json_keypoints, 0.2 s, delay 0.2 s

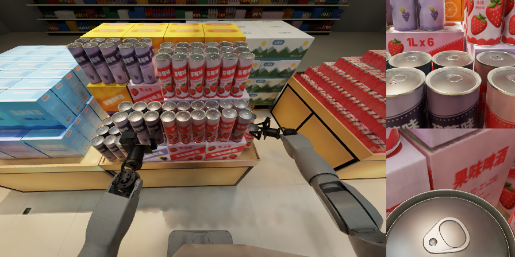R 733 -364 -8, 56 73 -40, 78 -62 -3, 78. L 509 280 250, 100 1 0, 1 -100 -1, 89. Base. Camera 160 60 697, 63 0 -77, 0 -100 0
{"right": {"points": [665.8, -451.3, 40.3, 694.8, -333.9, -6.1, 771.2, -394.5, -9.3]}, "left": {"points": [388.8, 278.1, 249.6, 509.6, 225.3, 249.8, 508.0, 334.3, 250.4]}, "base": [0.0, 0.0, 0.000]}

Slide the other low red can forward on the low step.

{"right": {"points": [628.2, -433.5, 36.4, 663.9, -321.8, -10.3, 725.3, -369.9, -13.3]}, "left": {"points": [388.9, 278.2, 249.5, 509.7, 225.0, 249.6, 508.1, 334.9, 250.2]}}
